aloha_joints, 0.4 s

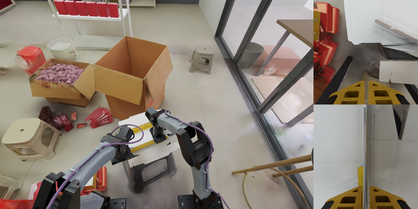R joints 29 118 84 -56 -2 99, 327 -38 527, -2 3 -100, -94 -35 0, 3. L joints -24 78 47 -53 -8 -43, 218 158 564, 15 8 -99, 34 -94 -2, 0. Camera -65 -1 1345, 63 -4 -77, -5 -100 2
[-0.421, 1.354, 0.812, -0.923, -0.136, -0.756, 0.00, 0.512, 2.054, 1.465, -0.983, -0.033, 1.729, 0.03]

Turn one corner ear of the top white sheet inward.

[-0.418, 1.344, 0.832, -0.910, -0.149, -0.753, 0.00, 0.512, 2.057, 1.465, -0.983, -0.047, 1.738, 0.00]
